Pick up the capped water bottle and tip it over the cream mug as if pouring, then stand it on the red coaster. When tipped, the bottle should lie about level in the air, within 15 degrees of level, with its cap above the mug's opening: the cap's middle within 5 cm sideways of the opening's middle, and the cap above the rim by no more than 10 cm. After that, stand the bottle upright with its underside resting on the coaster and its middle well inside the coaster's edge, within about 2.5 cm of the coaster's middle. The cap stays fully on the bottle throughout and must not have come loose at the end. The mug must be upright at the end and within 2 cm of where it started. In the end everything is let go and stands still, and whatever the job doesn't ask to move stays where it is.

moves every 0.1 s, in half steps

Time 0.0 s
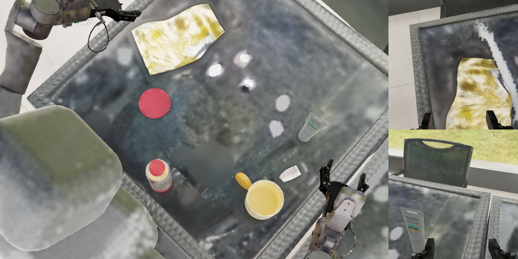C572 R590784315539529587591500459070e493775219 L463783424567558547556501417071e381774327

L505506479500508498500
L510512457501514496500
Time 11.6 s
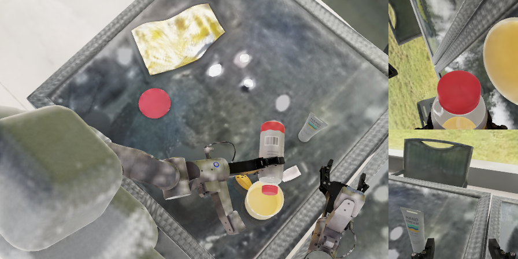C572 R590784315539529587591500459070e493775219 L551800321587546521454589498059e417776335

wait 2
L494498507492500500490
L487500513482498500490
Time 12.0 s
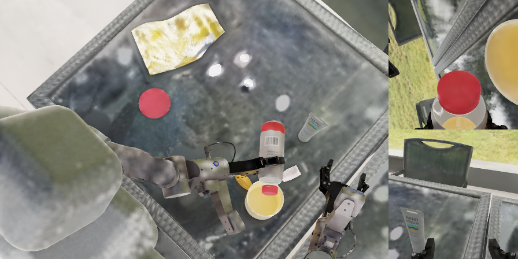C572 R590784315539529587591500459070e493775219 L551799321587546519454589494059e416776336

L466500533473496502490
L448504546467496503490
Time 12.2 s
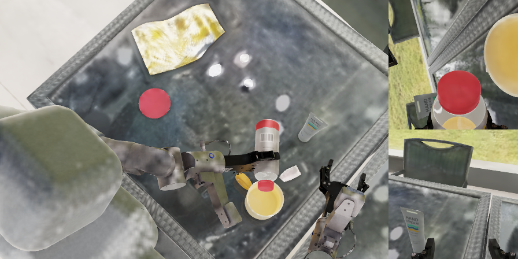C572 R590784315539529587591500459070e493775219 L547799324586549514454587484059e412776336

L460500540477498501490
L458500540481498502490
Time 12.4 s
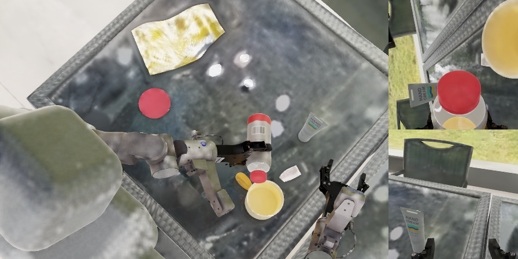C572 R590784315539529587591500459070e493775219 L543799328586550510453585477059e406776338

L449500542477498501490
L440502554475496502490
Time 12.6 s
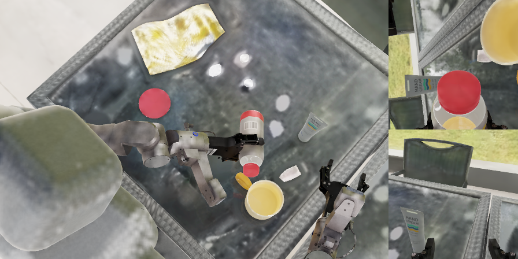C572 R590784315539529587591500459070e493775219 L538799332586551506453583469059e401775339

L461502536485498501490
L459500536487498501490
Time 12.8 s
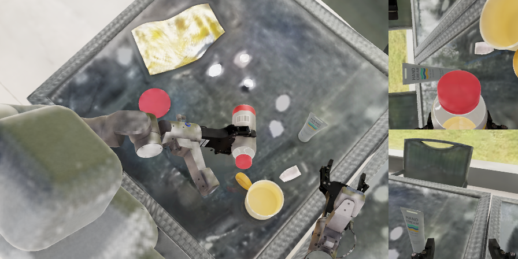C572 R590784315539529587591500459070e493775219 L534799335586552504453581464059e396774340

L448502537481498502490
L437502551479496501490
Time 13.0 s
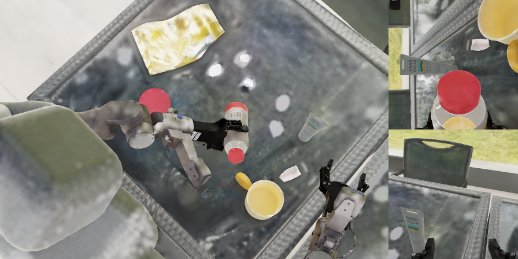C572 R590784315539529587591500459070e493775219 L529799339585552501453577458059e391773341

L455500535487498501490
L455502535487498501490
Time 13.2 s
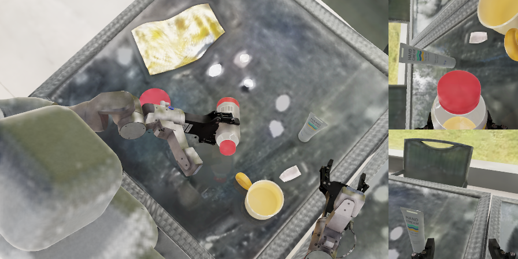C572 R590784315539529587591500459070e493775219 L525799342585552499453575454059e386771342

L446500537481500502490
L435504551481498502490
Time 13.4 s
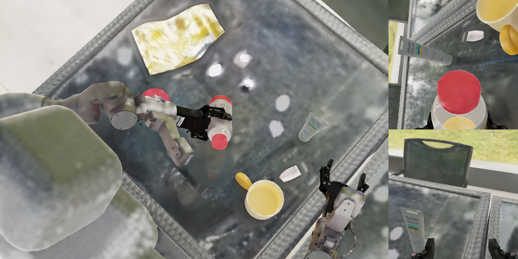C572 R590784315539529587591500459070e493775219 L519799346585552495453571448059e381769343

L455502537489498502490
L453504534489498502490
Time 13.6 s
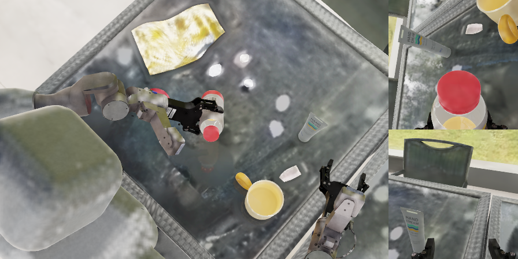C572 R590784315539529587591500459070e493775219 L515799349585552493453569445059e376767344

L445500533482500500490
L434504546481498502490
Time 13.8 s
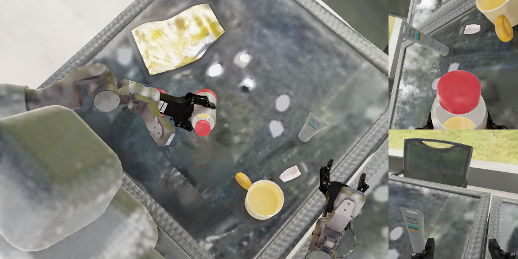C572 R590784315539529587591500459070e493775219 L509799352585551489453565440059e372764345

L453504534487498503490
L451508534487498503490
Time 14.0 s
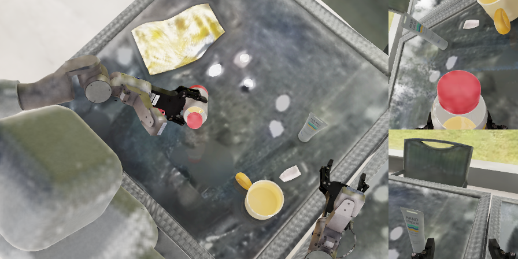C572 R590784315539529587591500459070e493775219 L505799356585551487454562436059e368761345

L443504534479498501490
L431510548479496503490
